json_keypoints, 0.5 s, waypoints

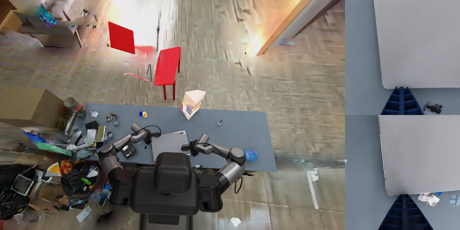R 280 -178 27, -4 18 -98, 98 21 -1, 0. L 360 188 20, 4 -19 -98, -98 -22 0, 0. Camera 42 -33 1395, 38 2 -92, 5 -100 0
{"right": {"points": [284.9, -199.5, 145.1, 270.1, -180.3, 27.1, 289.6, -176.2, 27.0]}, "left": {"points": [354.6, 211.1, 138.0, 349.9, 185.6, 20.4, 369.4, 190.1, 20.4]}}

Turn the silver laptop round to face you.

{"right": {"points": [258.6, -189.1, 146.5, 246.0, -165.7, 29.0, 265.9, -163.6, 29.0]}, "left": {"points": [379.5, 194.3, 141.1, 372.5, 167.2, 24.0, 392.4, 169.4, 24.0]}}
